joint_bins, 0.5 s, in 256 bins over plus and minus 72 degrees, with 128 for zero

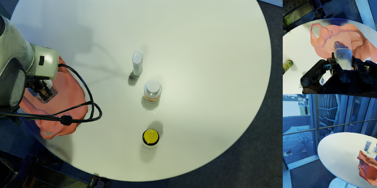R joints 13 -11 0 -151 2 138 40, 403 92 186, 0 0 -100, 46 89 0, 42. Camera 260 -244 1025, 25 9 -96, 35 -94 0

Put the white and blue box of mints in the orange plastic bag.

128 139 128 126 129 142 127 6
